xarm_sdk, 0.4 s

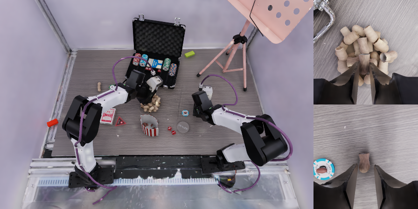R 279 -251 31, 62 -16 -76, -23 -97 2, 28. L 362 8 63, 30 -59 -75, -88 -47 2, 18. Camera -154 18 955, 47 -4 -88, -10 -99 0
right.set_servo_cartesian([279.0, -250.7, 31.5, 178.2, -40.2, -11.9])
right.set_gripper_position(269)
left.set_servo_cartesian([361.5, 7.7, 63.2, 178.8, -41.3, -61.2])
left.set_gripper_position(171)

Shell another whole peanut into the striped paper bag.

right.set_servo_cartesian([281.4, -249.1, 23.4, 178.3, -40.7, -13.0])
right.set_gripper_position(258)
left.set_servo_cartesian([361.6, 7.7, 63.2, 178.8, -41.3, -61.2])
left.set_gripper_position(138)
